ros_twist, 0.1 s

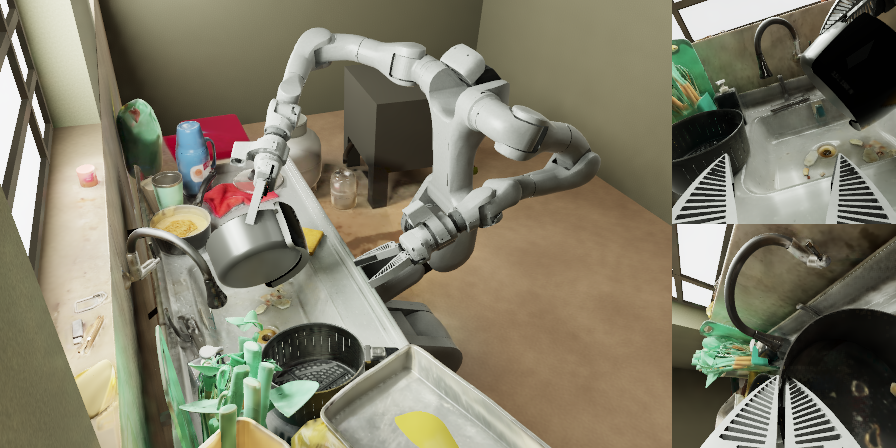R 601 104 335, 47 77 -43, 5 -51 -86, 4. L 363 260 227, 93 1 -36, -10 -96 -27, 119. Camera 796 1252 1107, -28 -78 -56, -94 34 0

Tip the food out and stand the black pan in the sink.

right_twist: {linear: {x: 0.032, y: -0.112, z: -0.133}, angular: {x: 1.20, y: 0.28, z: -0.18}}
right_gripper: {position: 0.000}
left_twist: {linear: {x: 0.000, y: 0.000, z: 0.000}, angular: {x: 0.00, y: 0.00, z: 0.00}}
left_gripper: {position: 0.119}
